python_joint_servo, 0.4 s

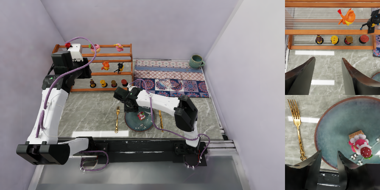R joints 61 116 96 -56 16 57, 220 63 103, 36 8 -93, 5 -100 -7, 32. L joints -1 71 80 -39 -1 0, 357 306 325, 87 1 -49, 0 -100 -1, 54. Camera -122 8 859, 52 -2 -86, -2 -100 2
right.servo_j([1.070, 2.020, 1.683, -0.980, 0.278, 1.002])
right.gripper.move(0.032)
left.servo_j([-0.011, 1.242, 1.404, -0.686, -0.017, 0.001])
left.gripper.move(0.054)

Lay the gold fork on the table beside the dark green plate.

right.servo_j([0.991, 1.880, 1.553, -0.938, 0.386, 0.972])
